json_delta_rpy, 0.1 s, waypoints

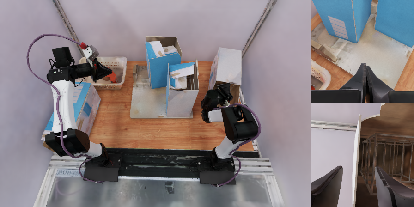R 387 -385 191, 49 -87 0, -10 -5 -99, 39. L 339 241 372, 52 -81 -26, -84 -54 -1, 0. Camera -175 -3 952, 51 3 -86, 3 -100 -2

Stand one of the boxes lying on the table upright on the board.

{"right": {"position": {"x": -1.5, "y": -11.3, "z": 1.5}, "rotation": {"roll": 3.4, "pitch": -5.9, "yaw": -9.4}, "grip": 0.46}, "left": {"position": {"x": 0.3, "y": 0.4, "z": -0.5}, "rotation": {"roll": -0.1, "pitch": -0.5, "yaw": -0.2}}}
